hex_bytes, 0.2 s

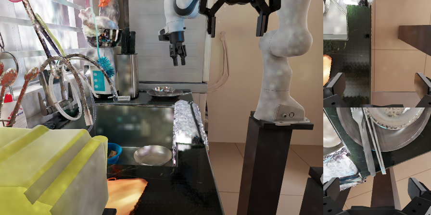R 93 106 1096, 13 98 -13, 50 4 86, 85. L 146 -17 440, 2 100 0, 100 -2 -6, 85. Camera 296, 0 29 96, 100 0 0

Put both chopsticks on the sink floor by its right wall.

8378268247F27F6791003800800800800800800006
